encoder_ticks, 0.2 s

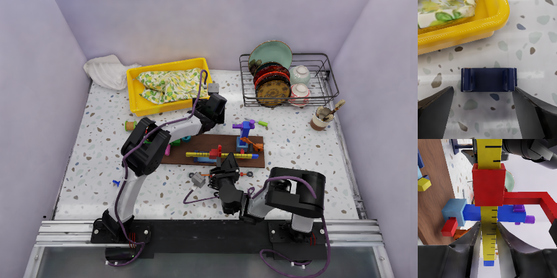R joints 74 103 21 72 63 -78, 242 -70 116, 98 18 -8, 9 -5 99, 18. L joints -40 129 92 -6 -31 -24, 478 4 40, 80 0 -60, -2 -100 -2, 77. Camera -159 8 966, 49 -1 -87, 0 -100 1
2890,3222,2292,2868,2766,1164,18,1597,3521,3091,1976,1700,1773,77

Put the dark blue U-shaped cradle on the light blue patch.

2890,3222,2292,2868,2766,1164,3,1601,3534,3126,1984,1702,1777,77
